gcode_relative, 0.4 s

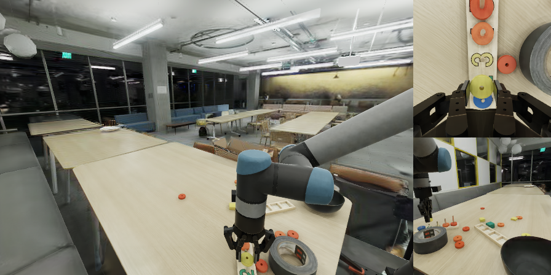R 462 165 71, 0 -1 -100, -94 -33 0, 34. Camera 401 542 511, 42 -87 -26, -90 -43 -1

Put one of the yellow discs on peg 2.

G91 G1 X-0.2 Y-0.2 Z0.8 A0.0 B0.0 C0.0 S0.0
